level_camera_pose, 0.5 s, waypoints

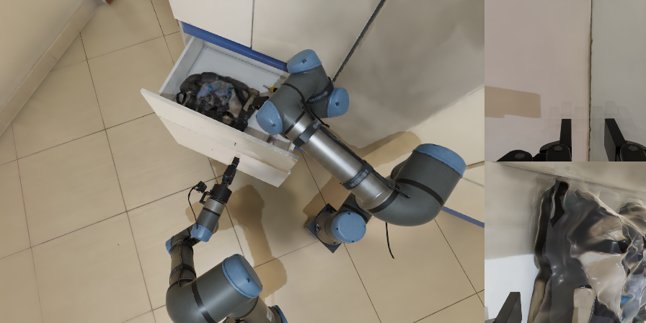R 53 814 391, -66 72 22, -68 -69 23, 88. L -24 949 255, 41 1 91, 0 -100 1, 25. Camera 1269, 0 97 26, 100 0 0
R513703348434572522432431523088 L494737314541501591500400501025

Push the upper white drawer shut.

R522666341434572522432431523088 L494737314541501591500400501024
